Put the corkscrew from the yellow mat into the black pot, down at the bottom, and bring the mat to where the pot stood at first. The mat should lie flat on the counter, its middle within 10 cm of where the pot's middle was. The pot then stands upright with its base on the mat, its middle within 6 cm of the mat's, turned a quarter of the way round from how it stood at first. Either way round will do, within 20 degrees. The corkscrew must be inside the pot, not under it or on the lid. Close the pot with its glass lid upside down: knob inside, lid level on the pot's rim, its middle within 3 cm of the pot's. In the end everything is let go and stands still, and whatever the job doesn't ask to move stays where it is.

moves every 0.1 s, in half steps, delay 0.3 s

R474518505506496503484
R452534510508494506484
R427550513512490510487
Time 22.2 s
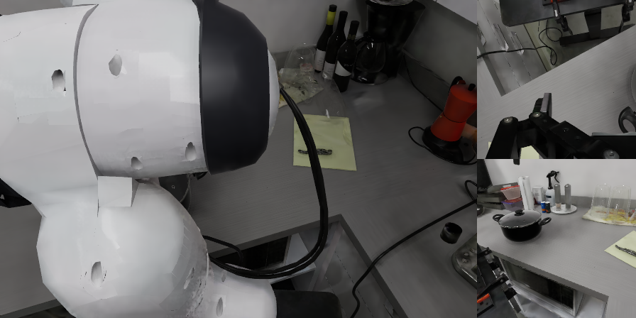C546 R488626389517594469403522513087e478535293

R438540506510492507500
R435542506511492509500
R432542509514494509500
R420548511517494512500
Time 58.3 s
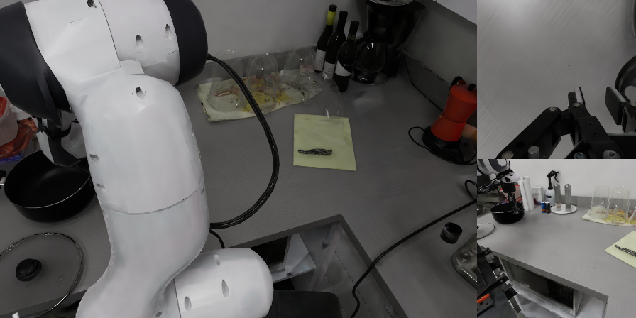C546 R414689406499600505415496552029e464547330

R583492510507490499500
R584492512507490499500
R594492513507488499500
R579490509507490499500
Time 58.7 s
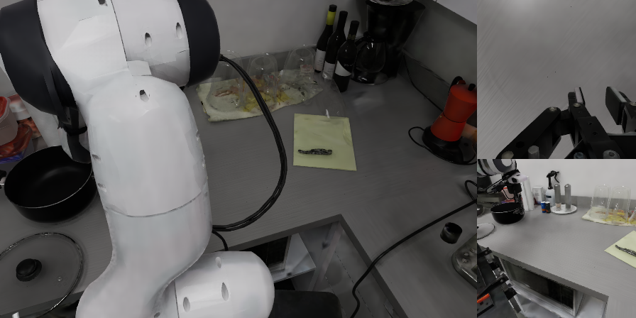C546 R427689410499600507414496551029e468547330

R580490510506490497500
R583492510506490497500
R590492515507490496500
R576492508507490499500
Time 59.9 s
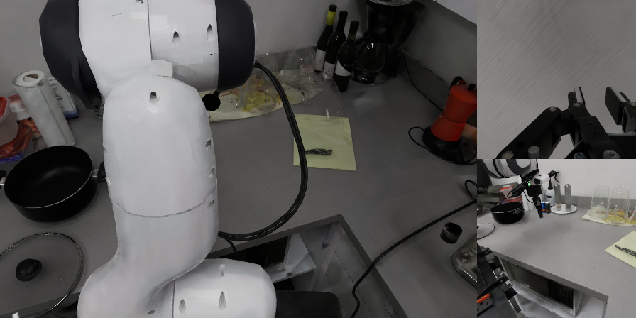C546 R460690421501599511411496545029e477547331

R574502521506490497500
R575504525506490497500
R585506533506488497500
R570506528506490497500
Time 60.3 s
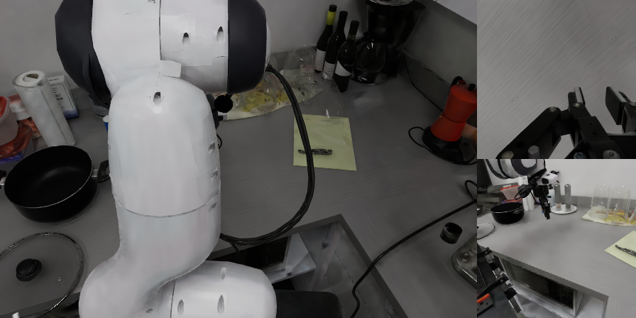C546 R472690423502599513410496543029e480547332

R572508531507490499500
R574508532507490499500
R584508537507490499500
R568506529504492499500
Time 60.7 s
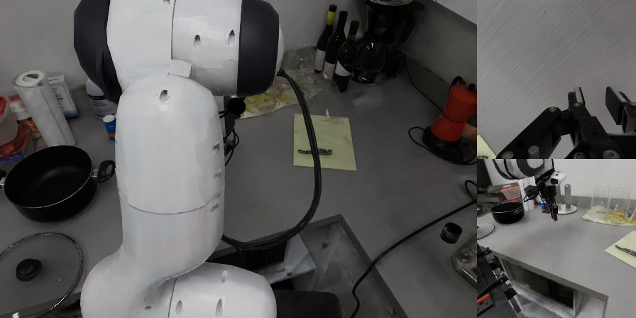C546 R484690427503599515409497540029e484548333

R571506532504492499500
R572506534504490499500
R582506538504490499500
R567506531504492499500
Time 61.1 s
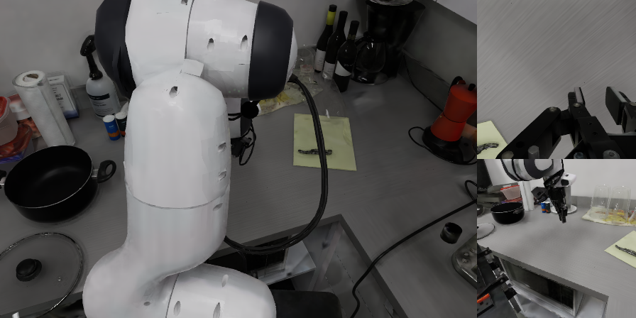C546 R494690430504599517408497539029e488549335

R571508532506492500500
R572508534506490500500
R581506537506490500500
R564506533506492500500
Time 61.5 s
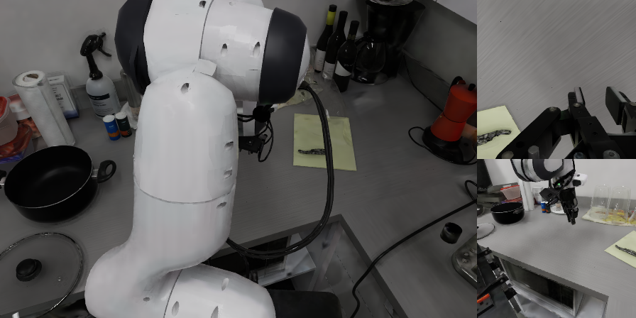C546 R506691434504598518407497537029e492551337

R567506534504492499500
R568508535504490499500
R578506540506490500500
R564506533504490502500
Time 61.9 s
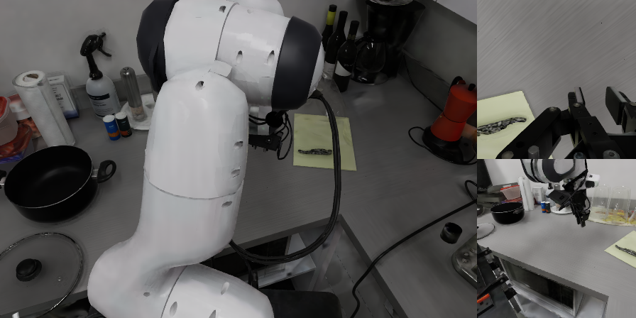C546 R518691437505598520406498535029e497554339

R568506532503492500500
R572508534503490500500
R579506538503490500500
R563506532503492500500
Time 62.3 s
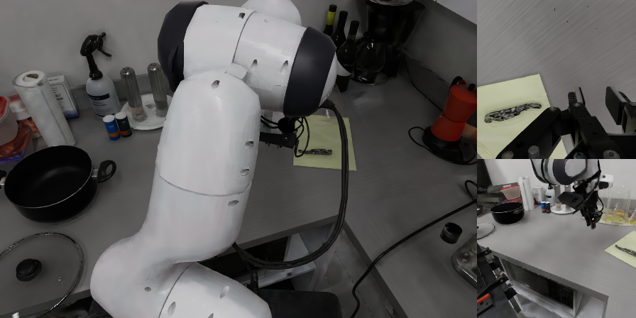C546 R530692441505597522405498532029e502558341

R567506534503492500500
R571508535503490500500
R579506538503490500500
R565506532503492500500
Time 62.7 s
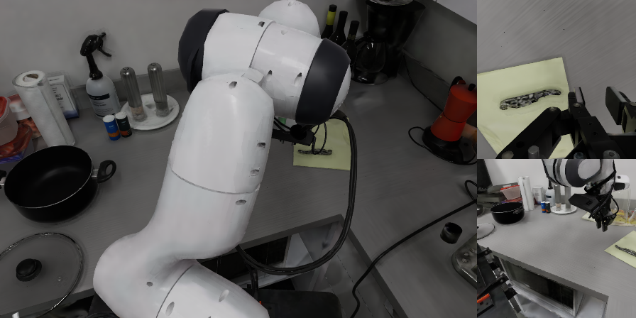C546 R541692445506597524405498531029e507561343

R570506534503492500500
R572508537503490500500
R581506543504490499500
R567506536504490502500
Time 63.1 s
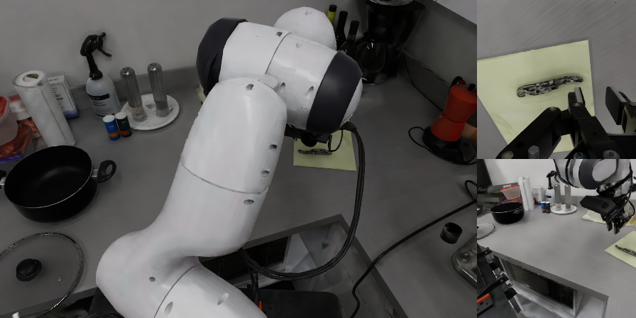C546 R552693448507597525404499529029e512566344

R569508537504490502500
R574508538504490502500
R579506541504490499500
R568506538504492499500
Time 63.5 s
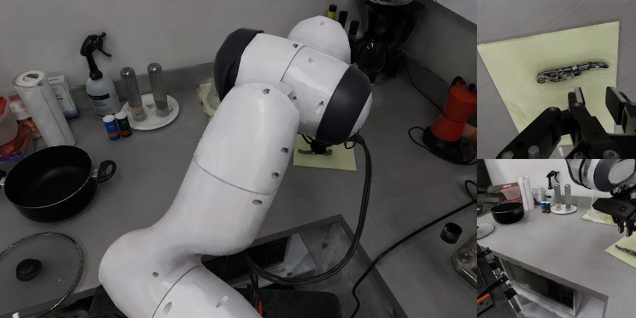C546 R563694452507596526403499526029e517571345

R561506536503492500500
R553506533504492502500
R546504531504492502500
R543504528504492502500
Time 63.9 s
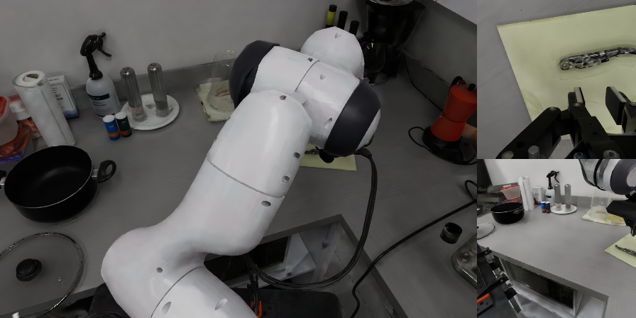C546 R574694455507596528403500524029e522577347

R536504524503492500500
R529502522503494500500
R525502521503494500500
R521500519503494500500
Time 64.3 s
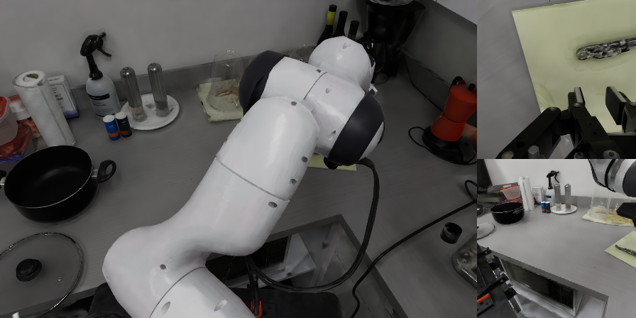C546 R579695458507596529403500523029e525581347

R521500516503494500500
R521500516501494501500
R516500515501494501500
R511500512501494501500
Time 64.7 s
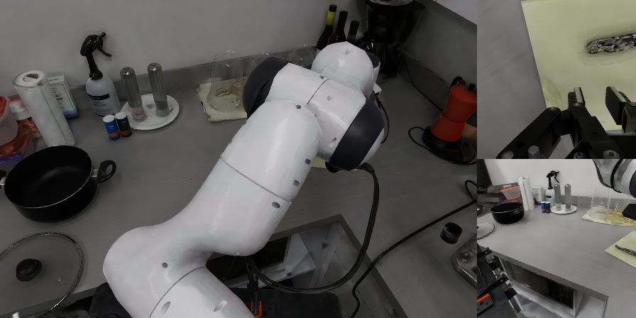C546 R583695460507595529403501523029e526584348

R507500510501494501500
R503500509501494501500
R503498509501494501500
R501498507503494500500
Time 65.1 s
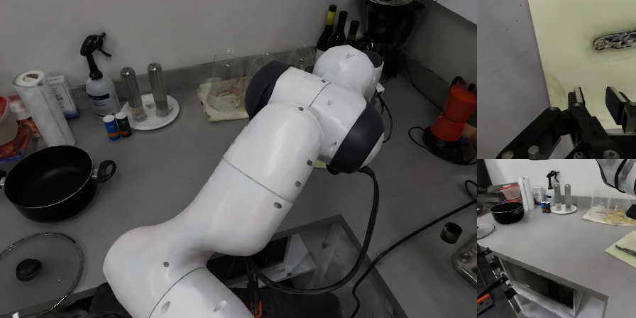C546 R585695460507595529403501522029e527586349

R503498506
hold
hold
hold
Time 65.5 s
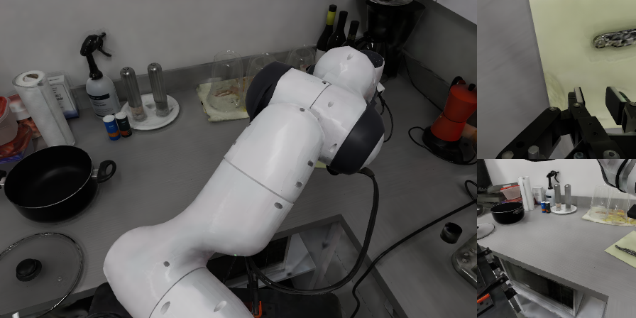C546 R585695461506595530402500520029e527586349

hold
hold
hold
R516520515510502499500
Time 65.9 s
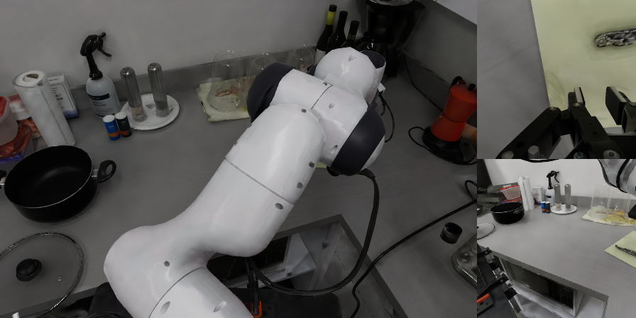C546 R585695461506595530402500520029e528588349

R533540530518502499500
R541550535523502498500
R552564542528502498500
R555566544528502498500
R552560547528504498500
R540540540521502497500
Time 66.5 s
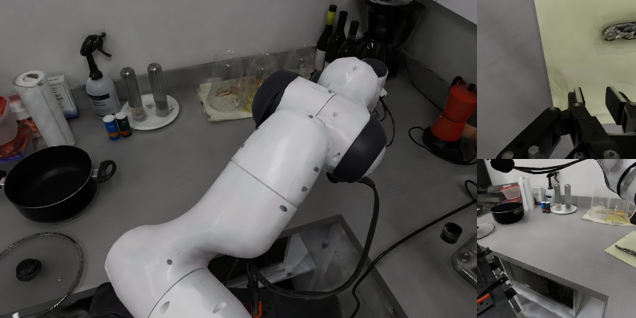C546 R589700465506592538402498520029e530594349

R533532538519502496500
R527522538517502498500
R523518536517502498500
R521518532516502496500
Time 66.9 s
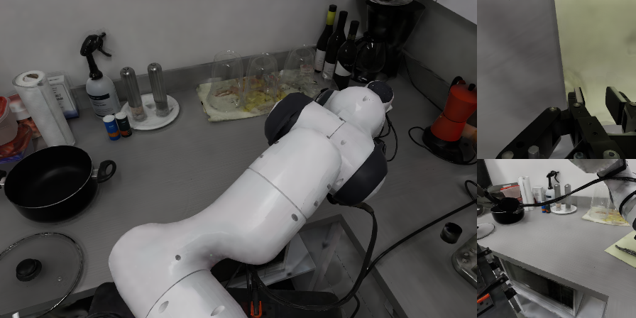C546 R596709468507588548402496521029e535605349

R517516528513500496500
R515516525513500496500
R513512523510500496500
R513510523510500496500
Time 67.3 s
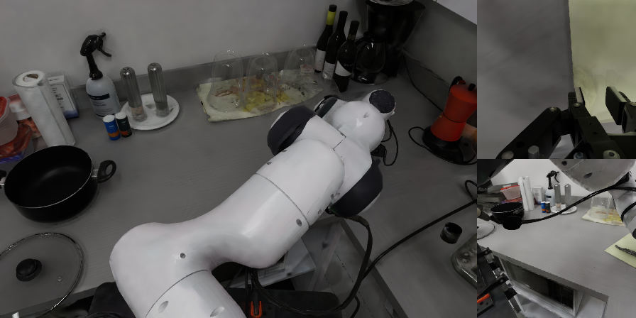C546 R599712471507585553403495522029e535613349

R513510523510500496500
R509506522509500497500
R504504519506500497500
R499500514
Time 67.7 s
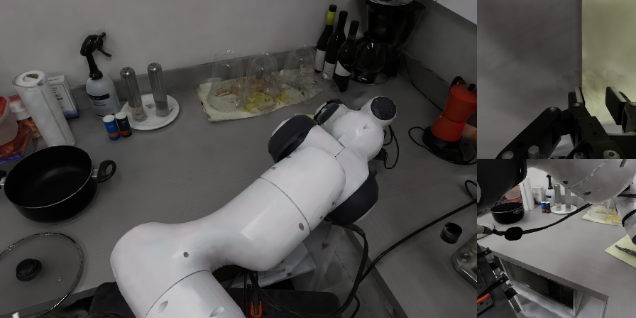C546 R601714473508583555403495522029e536617349

R497498514
R495496513
R495496513
R494498511
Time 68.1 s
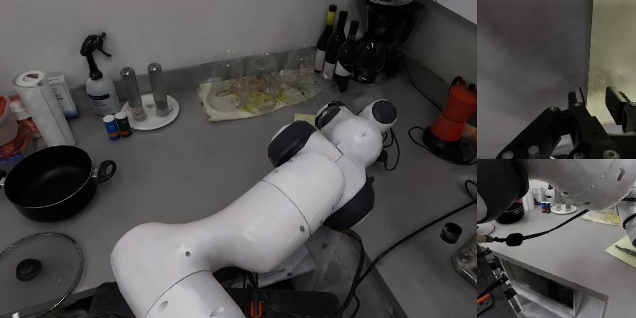C546 R602715473508582557403494522029e535621349

R494500508
R494502505
R499502501
hold
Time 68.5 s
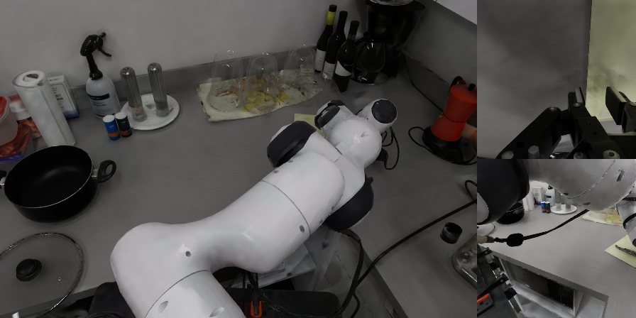C546 R602714475508581558402494521029e535621349

R506500497
R504500496
R503500497
hold
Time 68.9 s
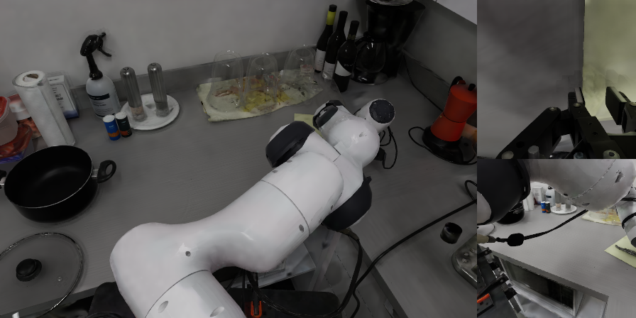C546 R601715475508581558402495521029e535622350

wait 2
R501508499
R500516500
R499520501
R499524501
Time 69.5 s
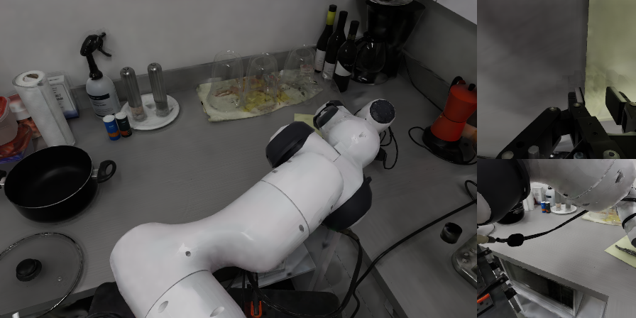C546 R602715475509581558402495522029e535622350

R497526503
R496528504
R490524504
R483524502
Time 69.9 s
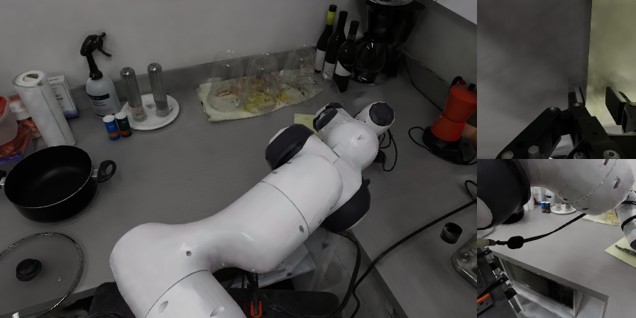C546 R602717475509581558403495522029e534624350

R477524499
R473524498
R472524493
R471524489
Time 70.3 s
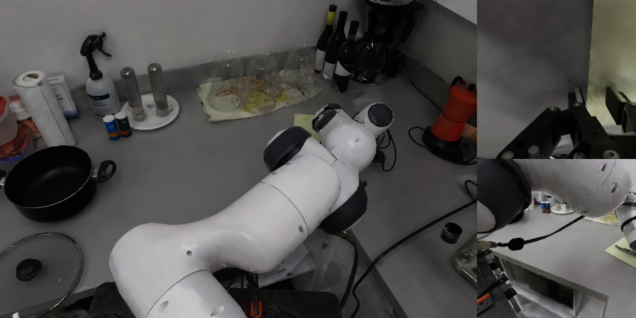C546 R602717476510580559403496522029e534625350

R464524479491498505500
R459524470487498507500
R446526457480498508500
R437526447476498509500
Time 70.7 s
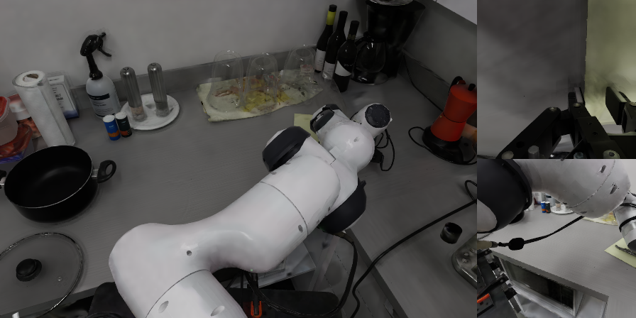C546 R601717477511579560403497522029e533625350

R430526437473500512500
R426526427470500512500
R425528419468500513500
R425528414468500513500
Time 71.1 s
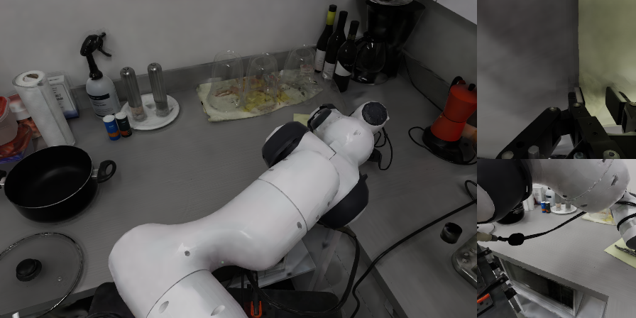C546 R598717476511581557402498521029e533621351

R425528411467500514500
R426528408467500514500
R424528407466500513500
R423528405466500513500
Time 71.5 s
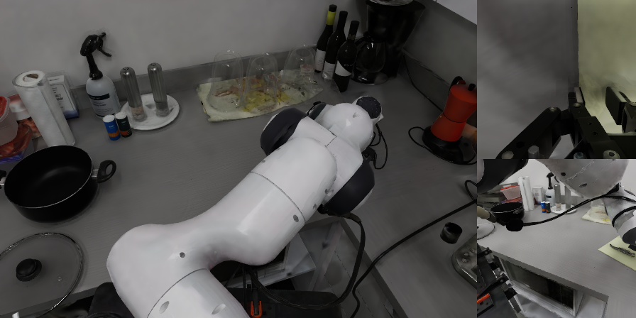C546 R592717471509586550402498521029e533612351

R421528404466500513500
R422528401466500513500
R423528402464500511500
R428528405467500512500
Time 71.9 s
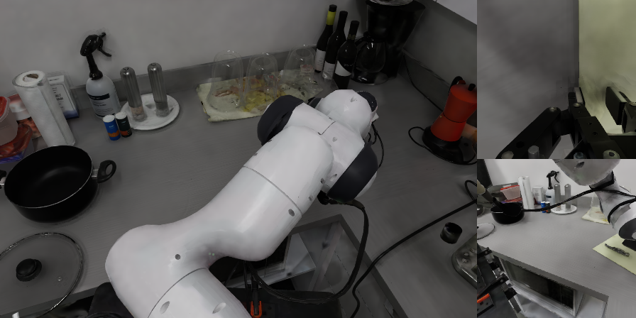C546 R586717466506591542402497521029e531604352

R434528411468500510500
R439528417473502509500
R446528422474502508500
R449528425474500508500
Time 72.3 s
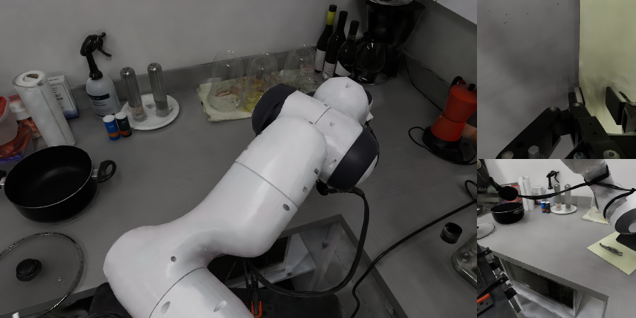C546 R581718461504594535402496521029e529599352

R453528429477500508500
R456528432479500506500
R457528433479500506500
R460522436481500506500
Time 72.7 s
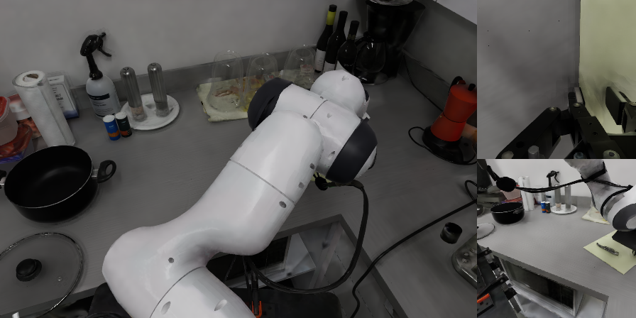C546 R578718457503595530402496521029e528596352

R463516439481502506500
R465516442483502505500
R467518444483502505500
R468516448484500504500
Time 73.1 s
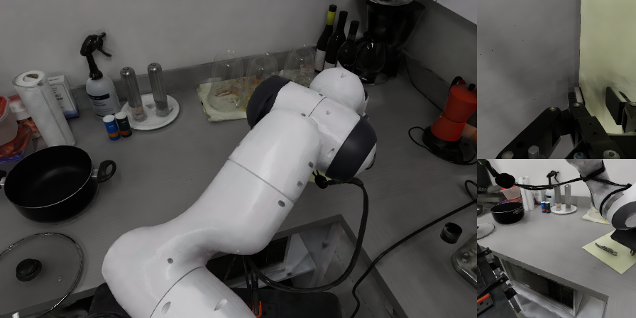C546 R577718456502596528402496521029e527594352

R469516449484500504500
R469516449486500505500
R471516451486500505500
R473516454487500504500
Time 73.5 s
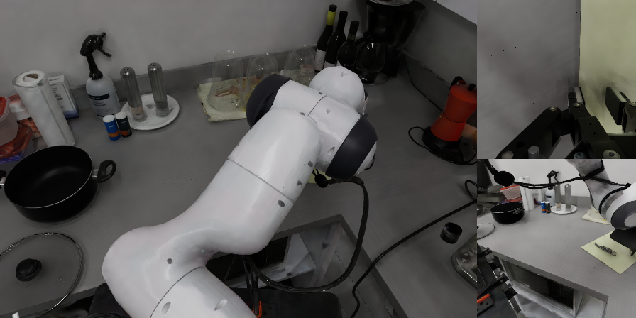C546 R576718455502596528402496521029e527593352

R477516461490500504500
R483516472493500504500
R488516481
R492516488
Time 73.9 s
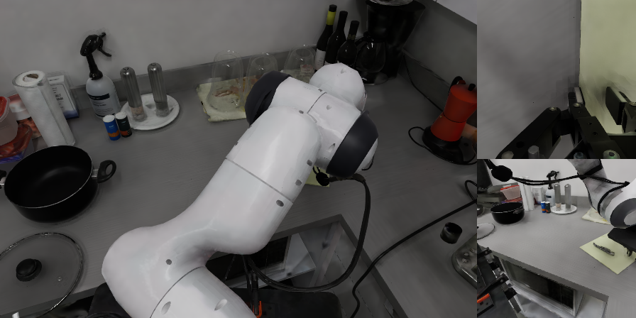C546 R574718452501597524402496521029e527592351

R493516493
R495516494
R495516494
R495516494
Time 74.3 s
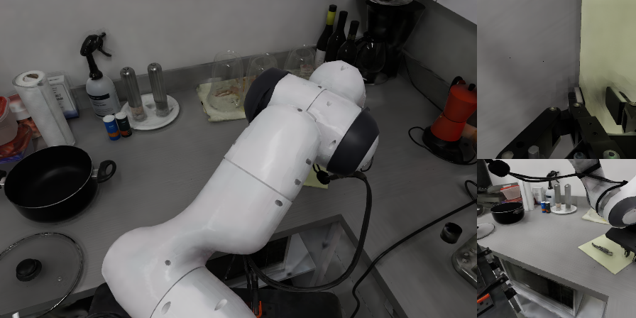C546 R573718450500598522402496522029e526589351

R495516494
R495516494
R495516494
R495516494
R495516494
R495516494
R495482494
R495448494
R492428494500494500516
R493408501501488499516
R484418504503472497513
R473434503503458497500
R465452503503448497500
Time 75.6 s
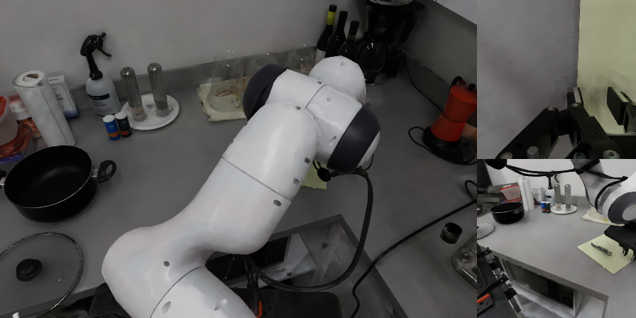C546 R571714447500598519402496520042e526586349

R463464504503444497500
R464466506504442496500
R466466507506440497500
R467462509506440497500
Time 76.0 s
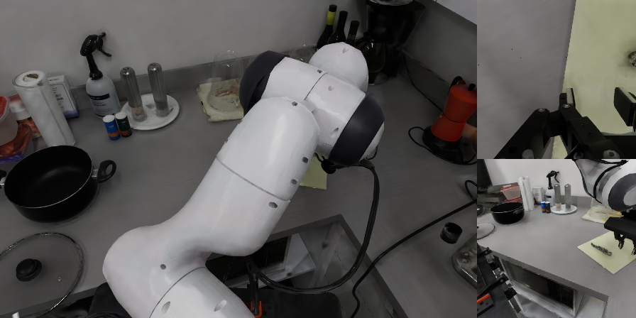C546 R567708445498599516400497503046e525580347

R467460509506440497500
R468458510506440497500
R468458510506440497500
R470458512506440497500
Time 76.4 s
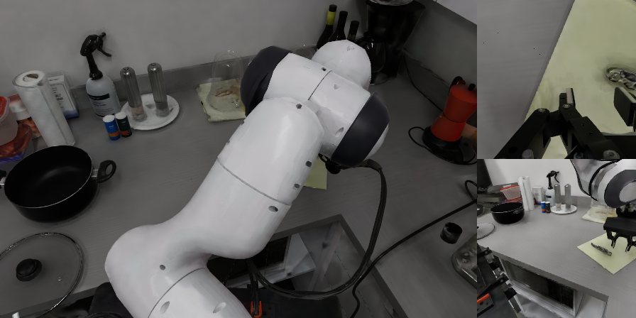C546 R560707443495599512404498472046e525578345

R470458512506442497500
R470460512506442497500
R470460512506440497500
R470460512506440497500
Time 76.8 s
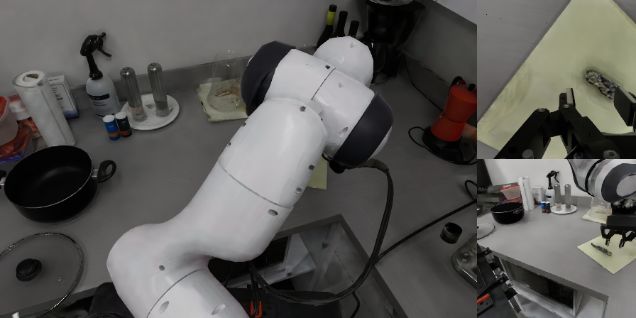C546 R554705441493599508416498446046e525575343

R470458514506440497500
R470458514506442497500
R471458516507442499500
R474458516507444499500
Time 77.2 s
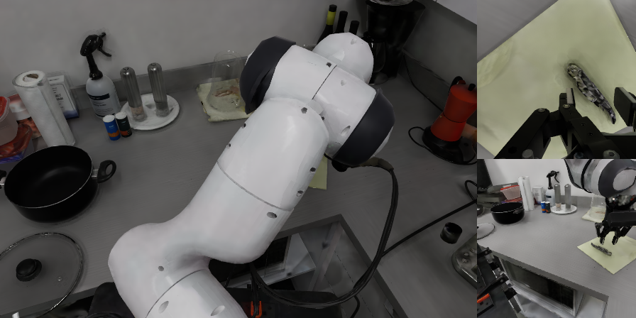C546 R549704439492600504432498427046e525574342

R478460518507450499500
R484462518507456499500
R491464522510470499500
R492464524510472499500
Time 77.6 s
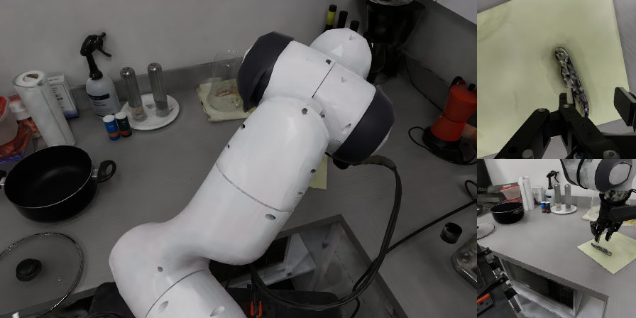C546 R544702437493600500454497411046e524572341

R495466524510474502500
R492464524508470500500
R491464525508470500500
R493466528510476502500
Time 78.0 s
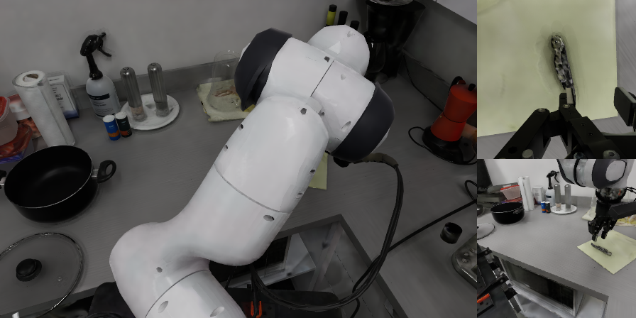C546 R540701435494600498469496405046e523570341

R498466530510484502500
R503468530510488502500
R507470531510492502500
R507470531510494502500
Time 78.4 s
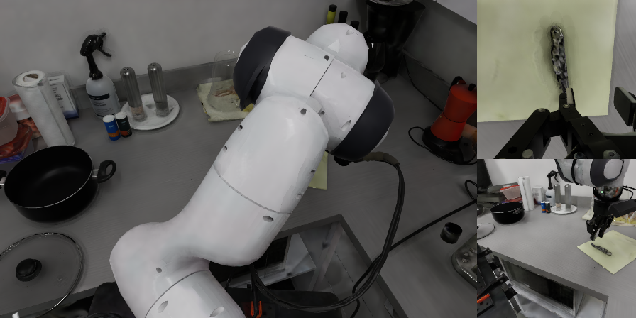C546 R538700435494600496479495402046e523569340

R507470531511494503500
R507472531510496502500
R508480526508498500500
R503492521507500502500
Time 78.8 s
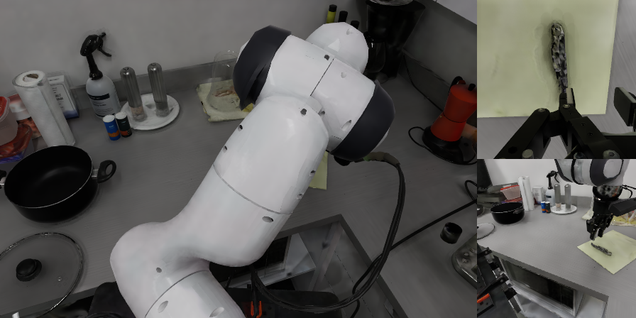C546 R538699435494600497481496402046e523569340

R499500514
R497506508
R497508506
R496508504
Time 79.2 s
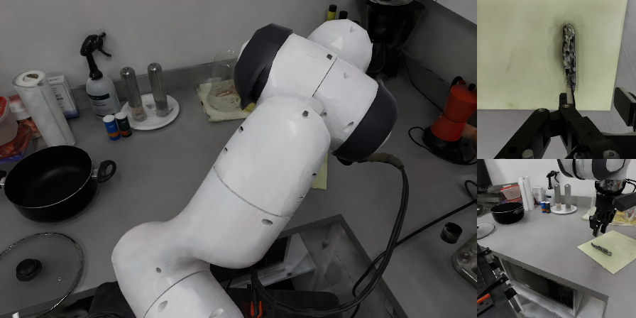C546 R540696438495600501483500401046e523568339

R497508503
R497508503
R499506501
hold
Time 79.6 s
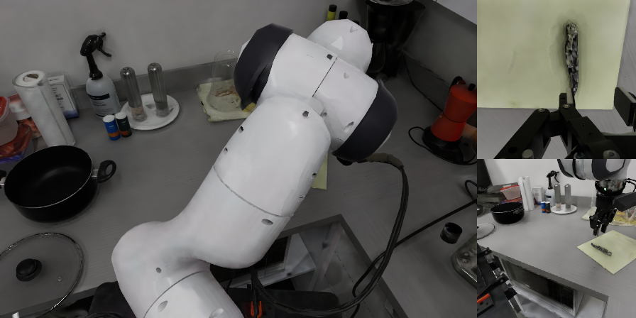C546 R539696438494600501482500402046e523568339

hold
hold
hold
hold
